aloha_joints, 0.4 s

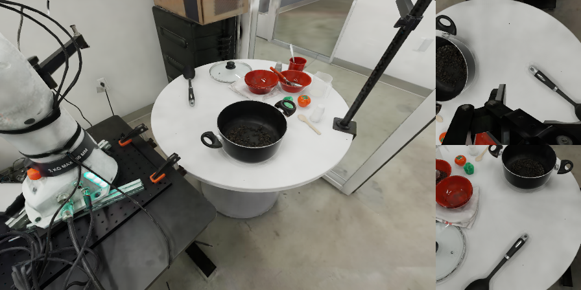R joints 3 -11 20 -122 -2 103 24, 429 169 423, -11 -14 -98, -1 99 -14, 88. Camera 62 -463 550, 45 48 -76, 70 -71 -4
[0.046, -0.185, 0.353, -2.124, -0.033, 1.792, 0.411, 1.00]

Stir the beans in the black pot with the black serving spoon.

[0.054, -0.081, 0.354, -2.218, -0.072, 2.026, 0.219, 1.00]
